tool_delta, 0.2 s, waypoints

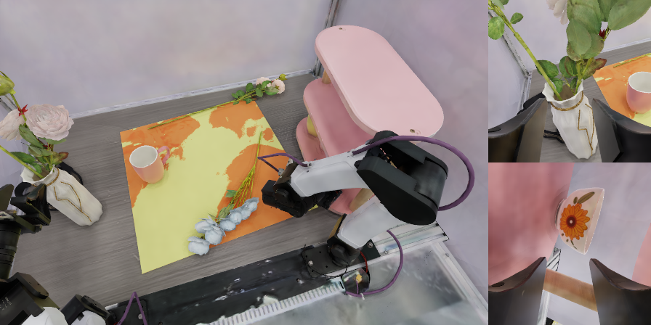R 269 647 373, 66 36 66, 24 -93 28, 50. L -433 451 252, -14 -10 98, 97 20 16, 49. Camera 736, 0 82 57, 100 0 0

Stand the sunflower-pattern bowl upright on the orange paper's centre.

R487510518503498506500 L500500500500500500501
